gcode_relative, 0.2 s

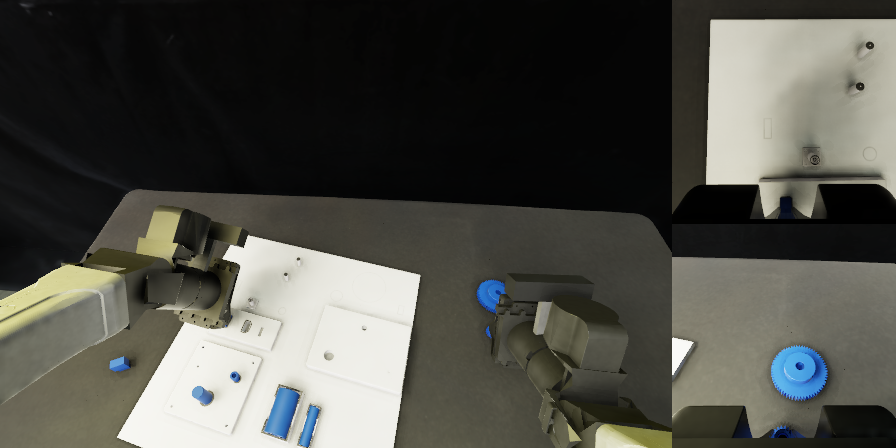R 432 -251 23, 81 4 -59, 5 -100 0, 13. L 407 203 30, 41 -9 -91, -19 -98 2, 7. Camera 198 -25 569, 62 9 -78, 10 -99 -3

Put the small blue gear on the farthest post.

T1 G91 G1 X0.0 Y0.0 Z0.0 A0.0 B0.0 C0.0 S0.0
T2 G91 G1 X0.0 Y-0.4 Z0.5 A-0.3 B0.3 C0.0 S24.5
